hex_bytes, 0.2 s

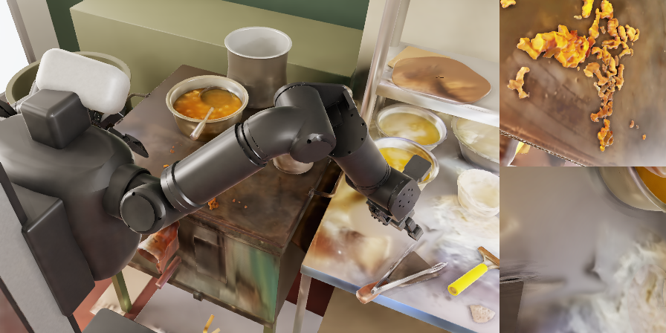R 411 917 772, 41 84 37, 68 -1 -73, 71. L -288 933 997, 70 71 3, 4 0 -100, 92. Camera 1006, 1 68 74, 100 -2 0

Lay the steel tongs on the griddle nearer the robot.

5C29EA7B87767E08C438F800800800800800800007
